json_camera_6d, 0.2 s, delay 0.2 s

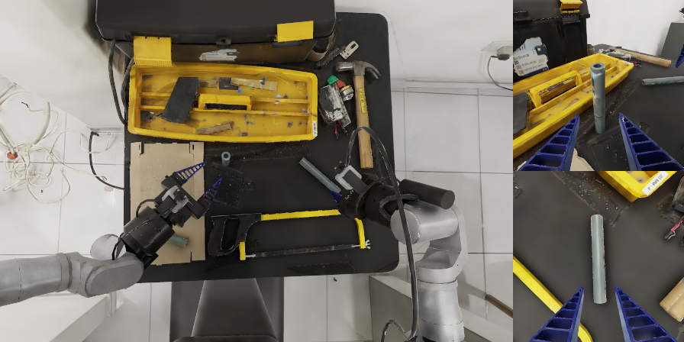R 217 40 840, -42 -23 88, 65 -75 12, 42. L -110 4 759, 66 -67 33, 71 71 2, 53. Camera 870, 10 -7 -99
{"right": {"position": [0.217, 0.040, 0.840], "rotation": [-0.630, -0.621, -0.466, 0.651, -0.749, 0.118], "gripper": 0.042}, "left": {"position": [-0.110, 0.004, 0.759], "rotation": [0.253, -0.220, -0.942, 0.706, 0.708, 0.024], "gripper": 0.053}}

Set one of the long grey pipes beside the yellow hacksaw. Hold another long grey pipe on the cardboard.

{"right": {"position": [0.215, 0.039, 0.847], "rotation": [-0.633, -0.620, -0.463, 0.649, -0.751, 0.119], "gripper": 0.042}, "left": {"position": [-0.110, 0.004, 0.759], "rotation": [0.252, -0.221, -0.942, 0.706, 0.707, 0.024], "gripper": 0.052}}
